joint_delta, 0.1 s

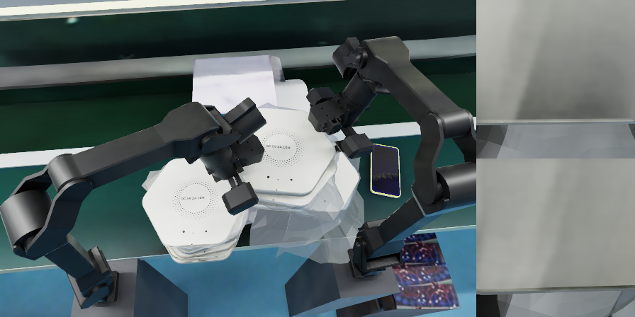R joints 6 91 79 -82 -16 -102, 256 -232 159, -10 28 -96, 95 30 -1, 69. L joints -59 98 84 -63 3 12, 175 -13 150, 7 -23 -97, -95 -32 1, 69. Camera -124 2 764, 50 -4 -86, -9 -100 0

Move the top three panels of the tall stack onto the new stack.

R481505506487487474499 L494528542505502494499
